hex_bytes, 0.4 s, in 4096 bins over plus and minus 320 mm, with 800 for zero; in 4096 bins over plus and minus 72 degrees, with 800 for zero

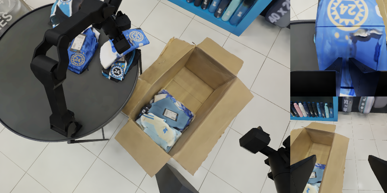R 368 466 0, 41 65 63, 85 -2 -53, 86. L -121 663 455, 21 97 15, 49 3 -87, 7. Camera 753, 0 97 26, 100 0 0

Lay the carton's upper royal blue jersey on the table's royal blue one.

80080080080080080000052F58B75E8C97EA505FFF
